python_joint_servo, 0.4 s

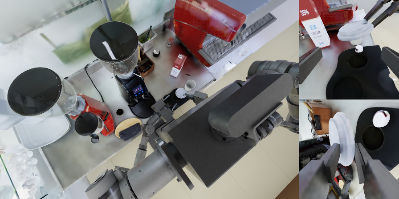R joints 41 -70 -103 -121 -3 13 97, 168 -227 116, 79 30 -54, -50 -19 -84, 18. L joints 84 82 139 94 104 32 80, 206 -110 106, 18 -96 -20, -97 -15 -18, 79. Camera 113 182 1038, 20 -16 -97, -58 -82 1
right.servo_j([0.721, -1.224, -1.790, -2.120, -0.048, 0.224, 1.694])
right.gripper.move(0.018)
left.servo_j([1.471, 1.431, 2.430, 1.632, 1.818, 0.564, 1.391])
left.gripper.move(0.079)

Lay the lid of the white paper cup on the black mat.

right.servo_j([0.868, -1.251, -1.934, -1.984, 0.031, 0.217, 1.543])
right.gripper.move(0.016)
left.servo_j([1.535, 1.118, 2.372, 1.889, 1.650, 0.549, 1.351])
left.gripper.move(0.080)
